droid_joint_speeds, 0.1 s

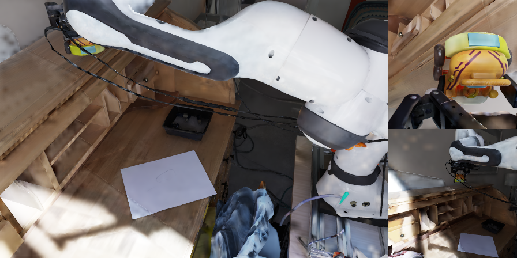R joints -103 -59 77 -76 39 106 39, 704 149 527, 48 -43 -76, 70 71 4, 67. Camera 266 716 803, 22 -73 -65, -96 -29 0

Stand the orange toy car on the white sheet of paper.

[0.93, -0.23, -0.45, -1.06, -0.09, 0.15, -0.07, 0.68]
